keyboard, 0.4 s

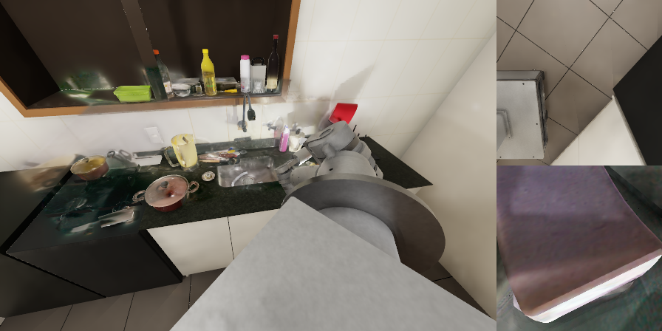R 487 738 1069, 35 62 71, 90 0 -44, 92. L -715 568 -132, -2 100 -1, -72 0 69, 96. Base. Head -48 41. Camera 799, 0 66 75, 100 0 0

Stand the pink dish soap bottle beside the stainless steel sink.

R> a7 r8 s18
